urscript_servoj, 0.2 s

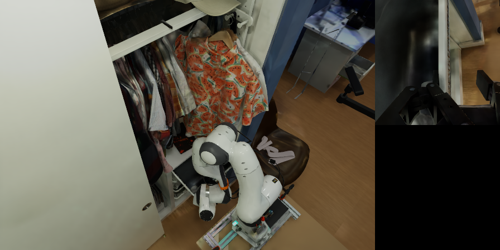R joints 4 37 19 -159 -114 119 57, 272 4 -98, 43 -55 -72, -87 -4 -49, 54. Camera -71 483 1409, 45 -37 -81, -64 -77 0
servoj([0.0636, 0.6503, 0.3337, -2.7767, -1.9947, 2.0818, 0.9899])
rq_move(100)

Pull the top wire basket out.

servoj([0.0394, 0.5789, 0.3567, -2.8187, -1.9357, 2.1472, 0.9274])
rq_move(102)
